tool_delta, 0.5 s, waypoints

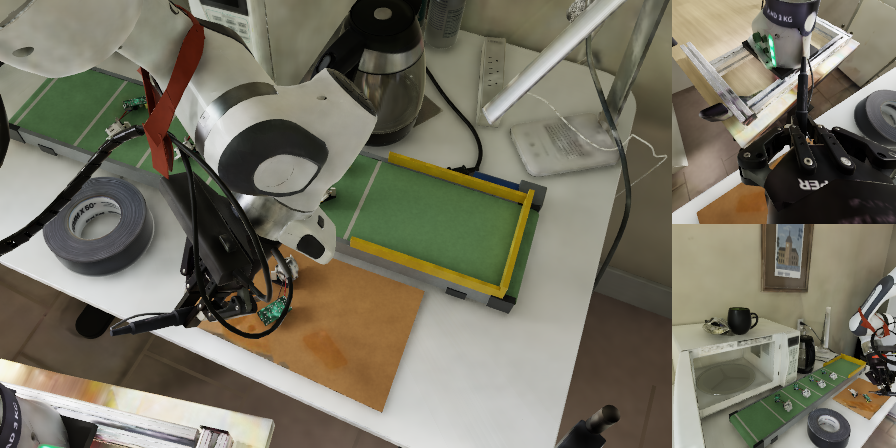R -178 688 298, -57 73 -38, -55 0 83, 19. Camera 818, 0 85 53, 100 0 0

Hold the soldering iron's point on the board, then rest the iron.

R481491517500500500481
